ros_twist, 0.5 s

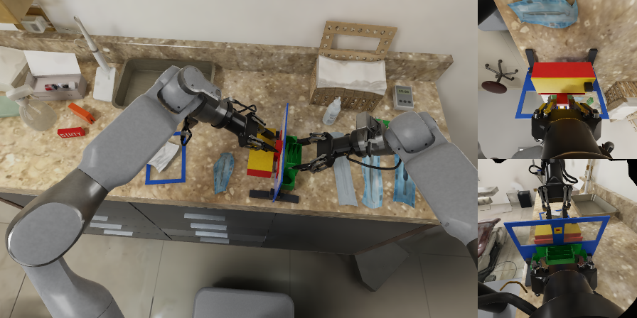R 546 -98 87, 4 78 -63, 100 -5 0, 66. L 549 -45 139, -4 -76 -64, 100 -5 0, 28. Camera 176 24 821, 43 3 -90, 8 -100 0

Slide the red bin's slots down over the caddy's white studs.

right_twist: {linear: {x: 0.000, y: 0.000, z: 0.000}, angular: {x: 0.00, y: 0.00, z: 0.00}}
right_gripper: {position: 0.024}
left_twist: {linear: {x: -0.001, y: 0.000, z: -0.022}, angular: {x: 0.00, y: 0.00, z: 0.00}}
left_gripper: {position: 0.000}
